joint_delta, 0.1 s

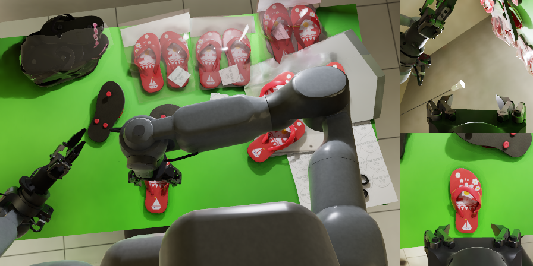R joints 1 79 -66 102 165 12 83, 198 100 97, -23 3 -97, -12 -99 -1, 82. L joints 65 -28 27 -73 65 16 -82, 329 264 161, 61 -75 26, 53 14 -84, 81. Camera 114 0 1339, 16 -2 -99, -10 -100 0

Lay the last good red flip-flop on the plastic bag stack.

R480506518486497509513501 L500500500500500500500501
